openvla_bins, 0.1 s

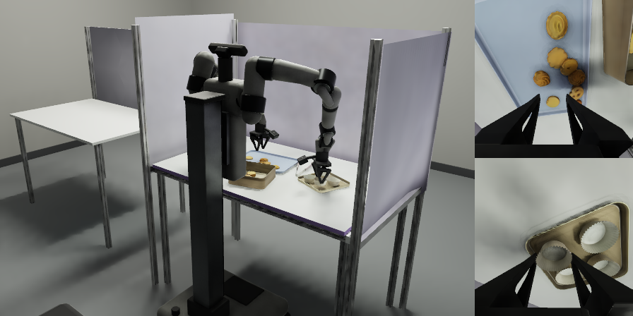R 376 95 1993, -2 95 32, -7 -32 94, 58. L 118 -53 2281, -1 94 34, -69 24 -68, 45. Base. Camera 819, 0 -94 -34

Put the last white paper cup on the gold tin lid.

128 130 129 128 128 129 157 128 128 128 128 128 128 131 128 128 128
